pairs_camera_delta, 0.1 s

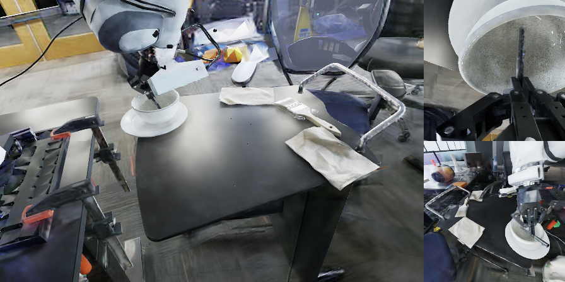R -169 -132 702, -29 42 86, -78 42 -46, 8. Camera 388, -9 -78 -62

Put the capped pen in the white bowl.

position x=+1 y=+4 z=+5 rotation rx=+1.5 ry=+0.2 rz=-1.1 grip=-8
